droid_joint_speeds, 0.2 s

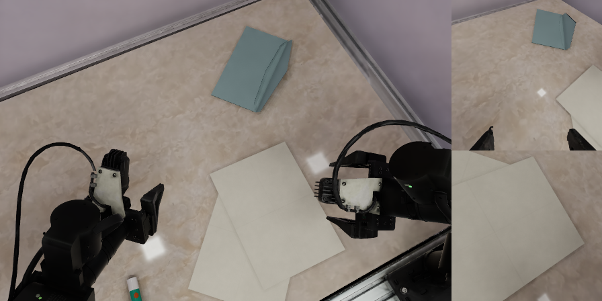R joints 37 48 38 -38 -2 -27, 205 -245 160, 51 41 -76, 82 -51 28, 87. L joints -42 102 61 10 5 -9, 363 47 146, 57 -64 -52, -67 -73 17, 62. Camera 147 1 766, 32 -17 -93, -45 -90 1

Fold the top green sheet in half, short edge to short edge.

[0.34, 0.27, 0.15, -0.20, 0.08, -0.01, 0.10, -0.11, 0.41, 0.50, -0.20, 0.21, 0.19, 0.36]
